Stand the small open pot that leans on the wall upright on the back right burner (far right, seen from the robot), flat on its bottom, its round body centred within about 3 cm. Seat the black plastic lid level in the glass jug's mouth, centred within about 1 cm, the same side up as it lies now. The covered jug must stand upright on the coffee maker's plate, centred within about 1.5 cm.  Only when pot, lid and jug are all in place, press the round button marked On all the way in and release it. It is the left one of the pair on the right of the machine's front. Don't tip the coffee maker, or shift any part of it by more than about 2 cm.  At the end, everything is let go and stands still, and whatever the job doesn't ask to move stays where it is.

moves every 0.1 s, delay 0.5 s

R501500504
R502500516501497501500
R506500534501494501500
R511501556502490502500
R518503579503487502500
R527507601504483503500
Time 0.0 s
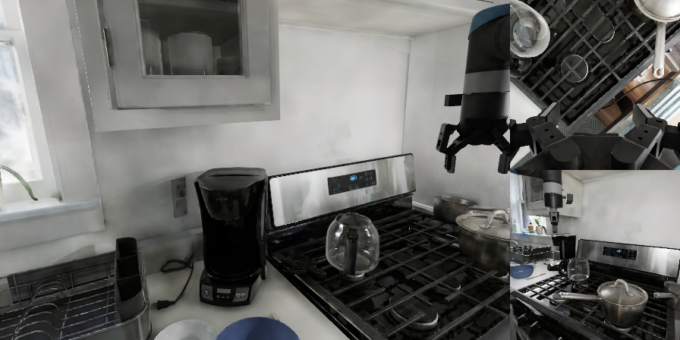C512 R615539390501600502596499472085

R537514619506480503500
R532513596505484502500
R541520606506482502500
R552528614507480502500
R544524592505484501500
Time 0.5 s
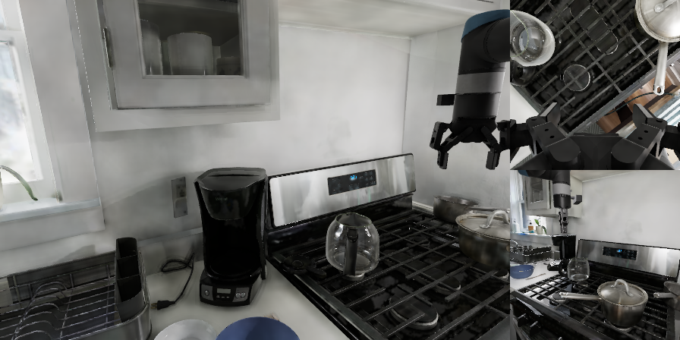C512 R618539405500600504598501480085

R557533603506481501500
R569542610507479500500
R558536587506483500500
R570546594507481499500
R579555595508480498500
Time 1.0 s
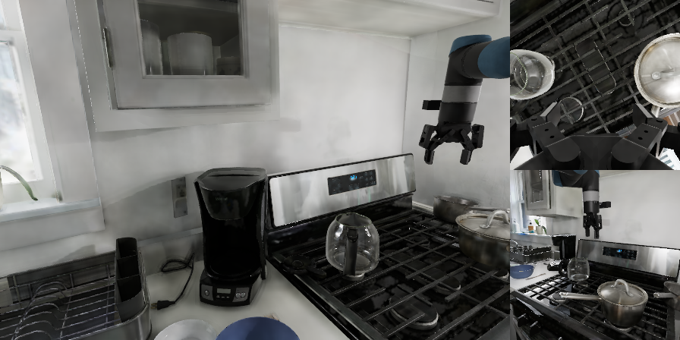C512 R629543434496599510600504498085

R564546574507484499500
R573553576507483498500
R577558572507483498500
R581562569507483497500
R579562562507484497500
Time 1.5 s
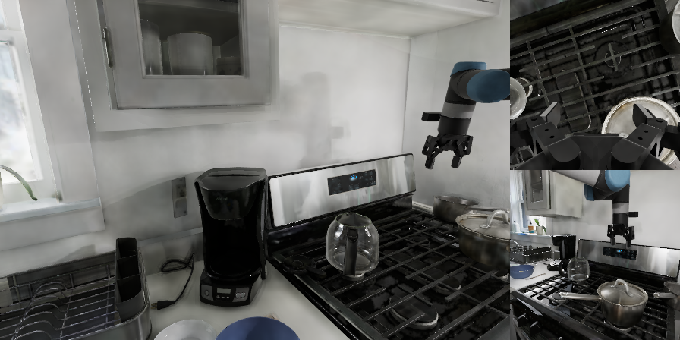C512 R650555466494599516598503519085

R570556551506486497500
R553544536505490497500
R535530523503493498500
R521519512502496499500
R511511506
